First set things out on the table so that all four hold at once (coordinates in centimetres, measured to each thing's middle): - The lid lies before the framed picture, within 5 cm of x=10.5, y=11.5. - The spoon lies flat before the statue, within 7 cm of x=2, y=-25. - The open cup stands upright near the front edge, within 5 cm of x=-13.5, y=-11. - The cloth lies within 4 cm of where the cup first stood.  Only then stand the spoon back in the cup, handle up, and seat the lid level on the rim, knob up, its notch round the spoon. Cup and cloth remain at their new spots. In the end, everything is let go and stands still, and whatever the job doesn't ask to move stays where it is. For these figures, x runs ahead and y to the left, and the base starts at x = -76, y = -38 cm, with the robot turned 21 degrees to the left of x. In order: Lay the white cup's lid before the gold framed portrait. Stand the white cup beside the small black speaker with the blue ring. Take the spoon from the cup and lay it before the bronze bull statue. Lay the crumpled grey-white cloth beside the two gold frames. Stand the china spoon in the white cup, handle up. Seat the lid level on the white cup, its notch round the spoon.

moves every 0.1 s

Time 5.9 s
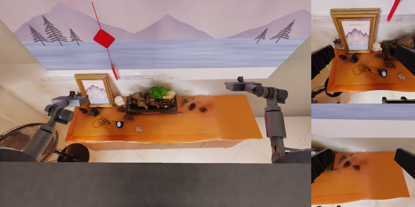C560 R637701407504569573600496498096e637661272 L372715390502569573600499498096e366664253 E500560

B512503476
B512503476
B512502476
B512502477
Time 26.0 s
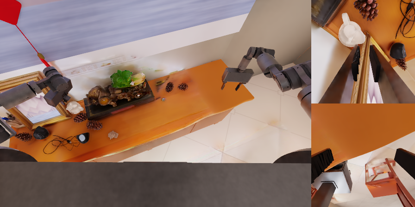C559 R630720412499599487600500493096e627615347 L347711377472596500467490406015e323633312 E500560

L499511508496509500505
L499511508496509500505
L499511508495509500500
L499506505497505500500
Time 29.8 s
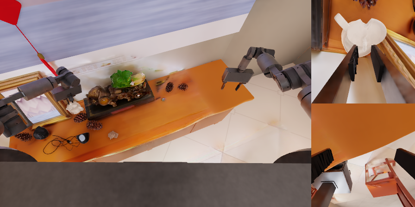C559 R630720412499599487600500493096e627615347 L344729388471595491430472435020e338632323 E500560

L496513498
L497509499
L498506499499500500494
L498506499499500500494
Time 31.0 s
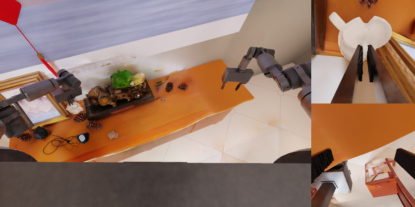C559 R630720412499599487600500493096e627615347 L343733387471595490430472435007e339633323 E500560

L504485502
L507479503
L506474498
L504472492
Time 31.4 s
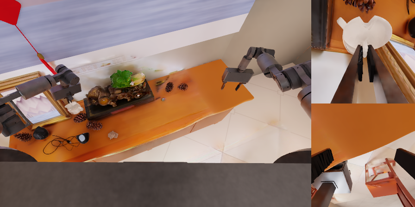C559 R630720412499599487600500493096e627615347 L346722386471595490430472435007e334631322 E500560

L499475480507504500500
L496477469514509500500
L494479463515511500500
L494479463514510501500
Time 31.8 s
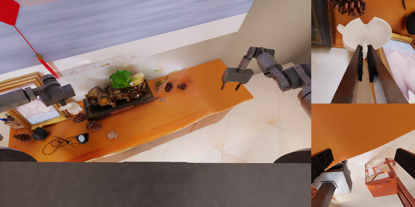C559 R630720412499599487600500493096e627615347 L345712374471595513422484440007e314629306 E500560

L494479463514509502500e460490455
L495479463515510502500e462486455
L497489477508505501500
L498500493
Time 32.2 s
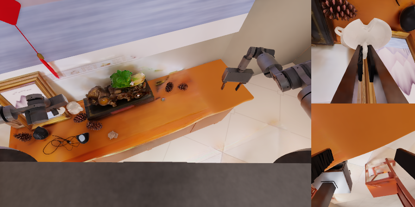C559 R629720412499599487600500493096e627615347 L343705363471591531416491446007e301625292 E500560

hold
hold
hold
L498503501e499500498
L493511504503499500500e499502494
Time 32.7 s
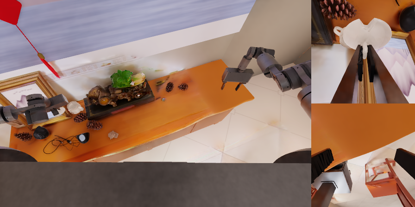C559 R630720412499599487600500493096e627615347 L343706364471590532416492446007e301625291 E500560

L487521505507498502500e499505488
L482529503510498503500e499507483
L480535499510500503500e498508478
L480539493509503503500e498508475
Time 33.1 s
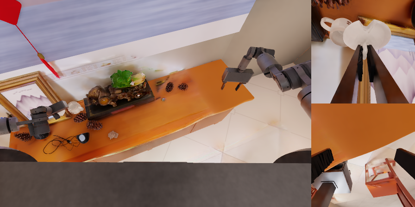C559 R630720412499599487600500493096e627615347 L335719365468583545417498445007e300628284 E500560

L483540486508505503500e497507474
L486540477506507502500e497505474
L490538472504509501500e496503475
L492533470502508501500e497502479
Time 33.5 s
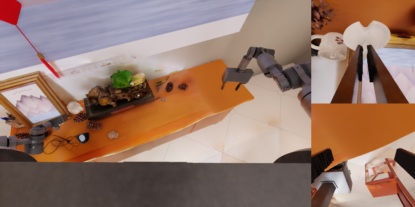C559 R630720412499599487600500493096e627615347 L330735357472578556411501455007e299629273 E500560

L496527473500507501500e498502484
L498516483499505501500e499501490
L499506493e499500496
L499501498
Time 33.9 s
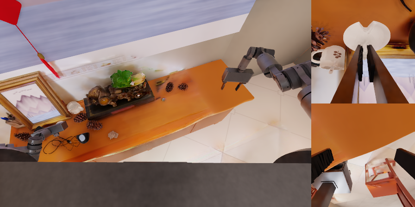C559 R630720412499599487600500493096e627615347 L330741351475578558408500460007e299630269 E500560

hold
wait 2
L500506499
L501512499
L502514498
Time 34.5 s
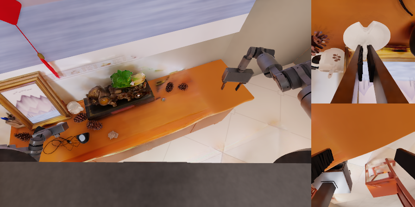C559 R630720412499599487600500493096e627615347 L330744350475578558408499460007e300631269 E500560

L502514498
L501509499
L500509499
L500512499
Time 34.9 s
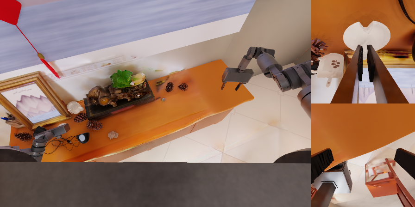C559 R630720412499599487600500493096e627615347 L330748350475578558408500460007e302634269 E500560

L501512500
L501508500
L500506500
L500504500500499500514
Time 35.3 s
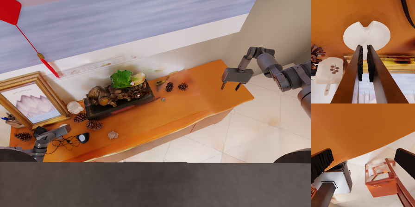C559 R630720412499599487600500493096e627615347 L330752350475578557408499460011e304636269 E500560

L500502500500499500511
L501501500500500500513
L500500500500500500511
L500491500
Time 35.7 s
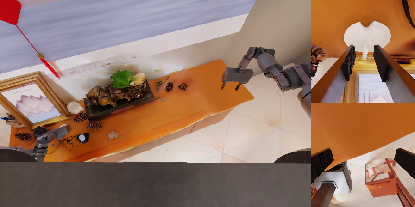C559 R630720412499599487600500493096e627615347 L330752350474578557409500460029e304636269 E500560

L500483500
L508471509499495495500
L518462517499489489500
L522459521499487488500
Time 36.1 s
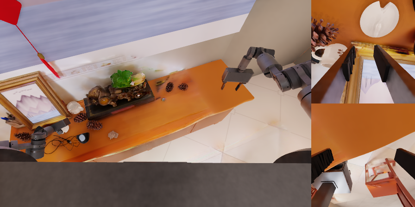C559 R630720412499599487600500493096e627615347 L335738354476581553414508449029e301632271 E500560

L521459521498486489500
L521460522499487489500
L521459523499487489500
L521459521499486490494
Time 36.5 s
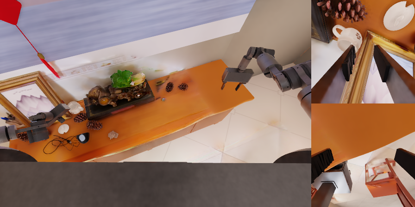C559 R630720412499599487600500493096e627615347 L344721363479587546430519431027e302631277 E500560

L522459522499486490494
L522459523498486490500
L522459522498485490500
L514476514500492494500
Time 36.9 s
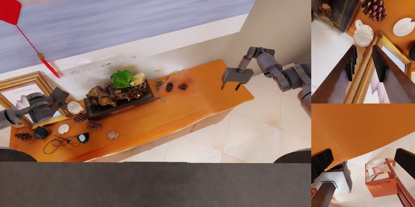C559 R630720412499599487600500493096e627615347 L352705370482591539448525418024e307635285 E500560

L505494505
hold
hold
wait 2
L499504501499498499500e502501503
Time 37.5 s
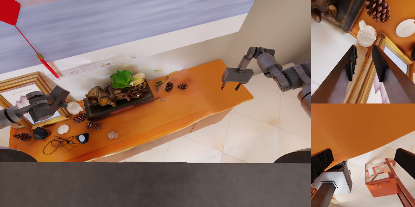C559 R630720412499599487600500493096e627615347 L353704371483591539450526417024e308635286 E500560

L498515502496491496500e505502507
L496528503494483493500e508502514
L495536505493476491500e511502519
L494538507491470490500e514502523
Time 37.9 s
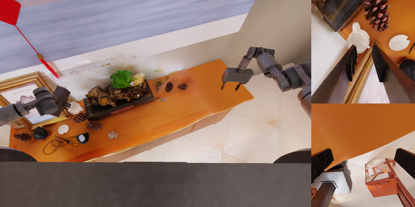C559 R630720412499599487600500493096e627615347 L351715372484595527474522406024e310636291 E500560

L493538509491465488500e516500526
L494533512492462488500e515498526
L495526513492462490500e516497527
L495519515494464491500e514496525
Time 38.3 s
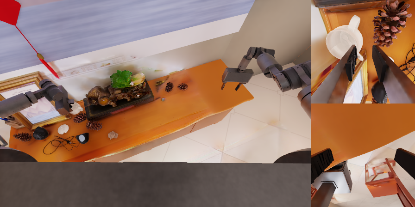C559 R630720412499599488600500493096e627615347 L348731377494600505539507408024e318635303 E500560

L498513516496468492500e512495521
L498507513497476495500e509496516
L499503509498486497500e506497510
L500501504500495499500e502499503
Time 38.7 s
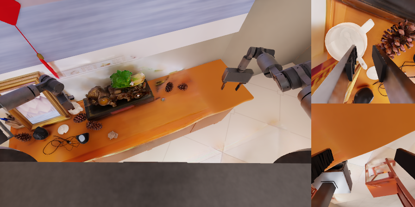C559 R630720412499599488600500493096e627615347 L348734381500600500565500424024e321633309 E500560

hold
hold
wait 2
L499506499
L498512498
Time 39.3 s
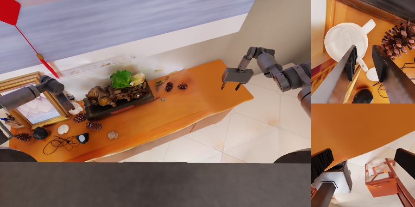C559 R630720412499599488600500493096e627615347 L348735382500600501566500425024e321633309 E500560

L499514497
L499508498
L500508499
L500512499
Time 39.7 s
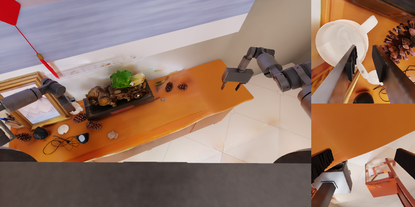C559 R630720412499599488600500493096e627615347 L347740381500600501566500425024e323635309 E500560

L501512499
L501509500499501500491
L501507500500501500491
L501503500500500500492
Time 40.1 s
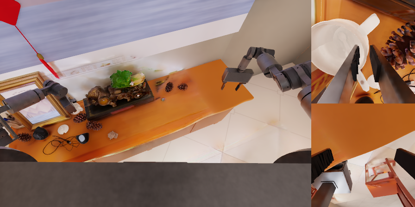C559 R630720412499599488600500493096e627615347 L347744381500600500565500424014e325636310 E500560

L501502498500500500494
L502501499500500500495
L502500497
L503500498500500500492
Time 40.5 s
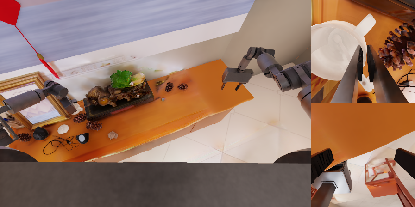C559 R630720412499599488600500493096e627615347 L348744380500600500565500424006e325636309 E500560

L502500498500500500494
L501499497500504500500
L501498497500507500500
L500494498500508500500
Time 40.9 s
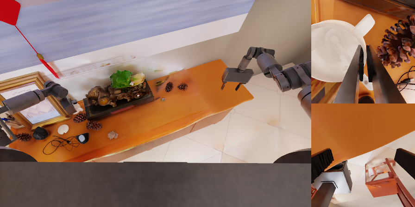C559 R630720412499599488600500493096e627615347 L349743379500600500560500420005e324636309 E500560

L500490498500509500496
L500472499500505500496
L499454500
L506454493500499499496
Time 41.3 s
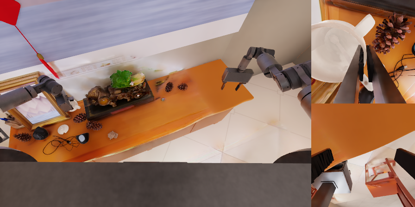C559 R630720412499599488600500493096e627615347 L349731378500600499555500416005e318632308 E500560

L515458483498499498496
L516461480497499497496
L517461480497499497496
L517461479497499498496
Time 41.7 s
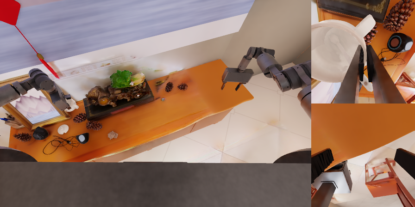C559 R630720412499599488600500493096e627615347 L357711368504600494556493418005e311627305 E500560

L517460480498500498496
L517460481498499498496
L517461480497499498496
L517461480497500497496
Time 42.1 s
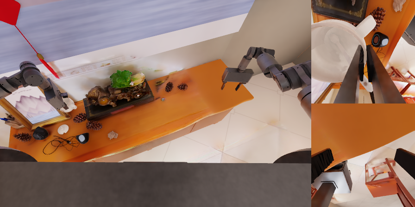C559 R630720412499599487600500493096e627615347 L364694358507599489557487419005e308624305 E500560

L517460480497499497496
L510477490
L502496500
hold
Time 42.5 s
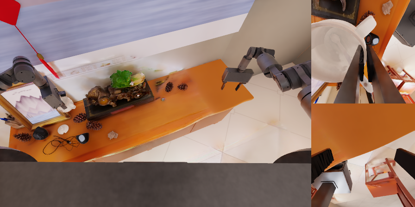C559 R630720412499599487600500493096e627615347 L367686355509599488557485420005e308623306 E500560

hold
L504506497e503505499
L515522487500502502496e511517495
L529541471500503503496e521531488
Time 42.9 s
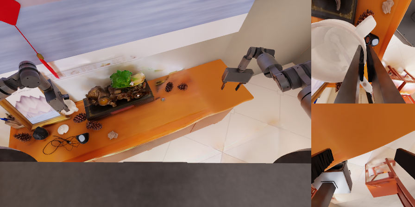C559 R630720412499599487600500493096e627615347 L370690353507599488557486419004e310626305 E500560

L541553456499503503497e528542477
L550557441e534548466
L555552431500501499497e535548453
L553543427499500497496e532542446
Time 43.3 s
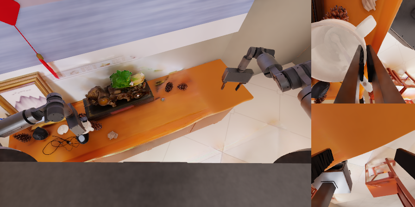C559 R630720412499599487600500493096e627615347 L393715326505599489555488417004e324647288 E500560

L547531432499498497496e529532447
L537520443499497497497e523523454
L522510465499498498496e513512471
L509503486e506504489
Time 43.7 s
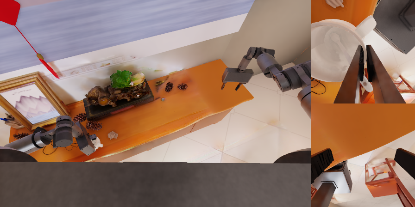C559 R630720412499599487600500493096e627615347 L406723307508599488557486419005e333656272 E500560

L502500497
hold
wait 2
L500506500499500499496
L500512500
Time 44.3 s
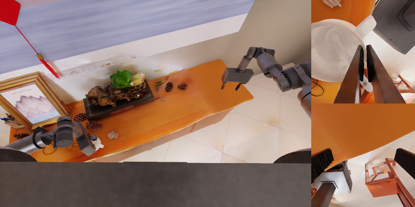C559 R630720412499599487600500493096e627615347 L406724307509599488557484420005e333656271 E500560

L499514500
L500514500499500499496
L500514500
L499508500e504503494
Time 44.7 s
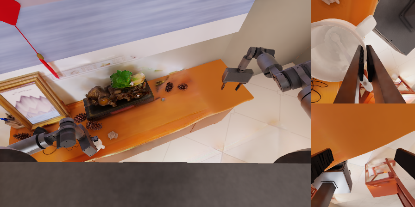C559 R630720412499599487600500493096e627615347 L406730307510599487558483420005e333656270 E500560

L499508500e505503494
L501513499499501499496
L500514499
L499513500499500500496
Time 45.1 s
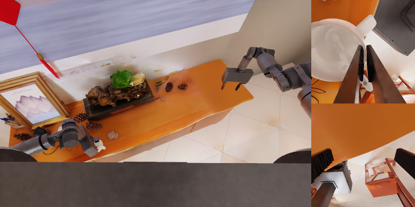C559 R630720412499599487600500493096e627615347 L406735307511598486557482420005e334657269 E500560

L500514500
L500509500499500499496
L500508500
L499512500
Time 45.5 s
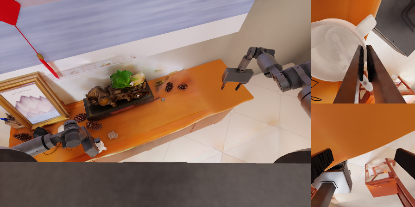C559 R630720412499599487600500493096e627615347 L406740307512598485557481420005e334657269 E500560

L499512499
L500508500
L500505500
L500503500
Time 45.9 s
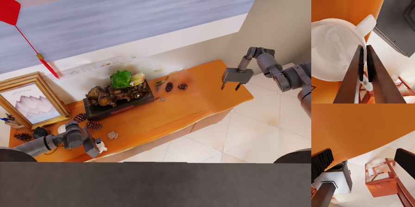C559 R630720412499599487600500493096e627615347 L406743307512598485557481420005e335657269 E500560

L500502500
L501501500500501500514
L501501500500501500508
L500501500500500500506
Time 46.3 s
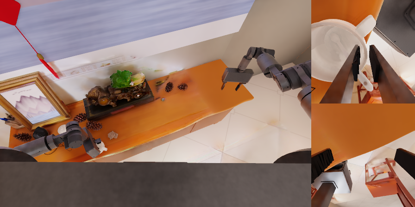C559 R630720412499599487600500493096e627615347 L406744307512598484557481420016e335657269 E500560

L500500499500500500505
L499495500
L499490502
L498484503
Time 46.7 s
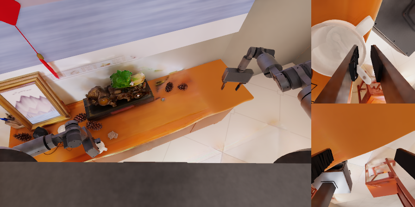C559 R630720412499599487600500493096e627615347 L406740307512598484557480420019e335657269 E500560

L497480504
L497486502497494503500
L496493500494488505500
L497495500494486505500
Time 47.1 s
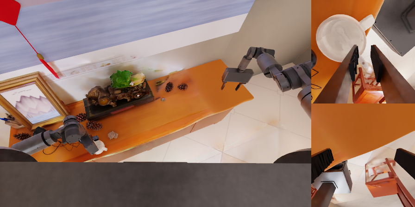C559 R630720412499599487600500493096e627615347 L404735308508598480567479429019e337658271 E500560

L497496499494486506500e516507500
L498495499494487506500e517507501
L498495499494486507500
L497495500495486507500
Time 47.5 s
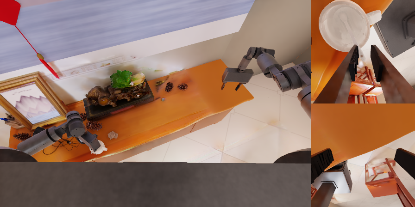C559 R630720412499599487600500493096e627615347 L402733307503596472583482447019e343660272 E500560

L498495500495487507500
L497495499494487508505
L497495499494487508505
L498496500495487508500
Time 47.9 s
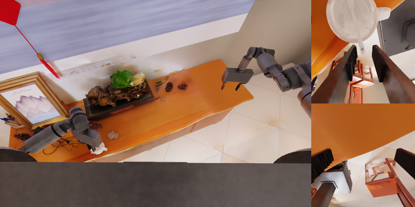C559 R630720412499599487600500493096e627615347 L400731306498593464593489466023e349662274 E500560

L498495499496487508500
L497495499496487509500
L497495499495487509500
L499497500498493505500
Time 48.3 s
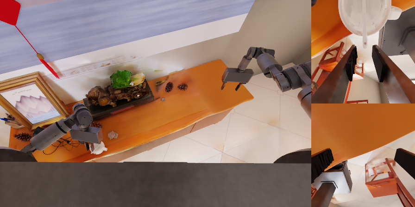C559 R630720412499599487600500493096e627615347 L399729306493590457599500484023e354663276 E500560

hold
hold
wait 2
L500506497500498500495
L501511495500497500495
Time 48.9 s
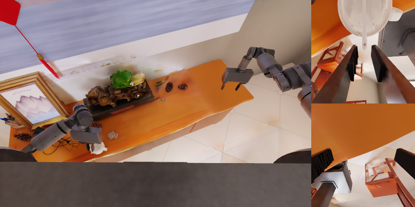C559 R630720412499599487600500493096e627615347 L399730305494590457599500486020e354663275 E500560

L500513494499497500500
L500508496
L500508496
L499511495
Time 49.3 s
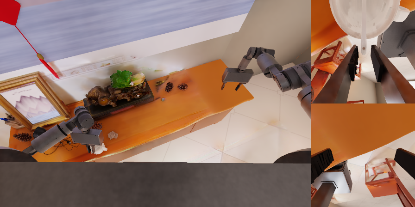C559 R630720412499599487600500493096e627615347 L399735303495590457599500489020e354663273 E500560

L499510494
L499507496500500500495
L499505497500500500495
L500503498500501500493
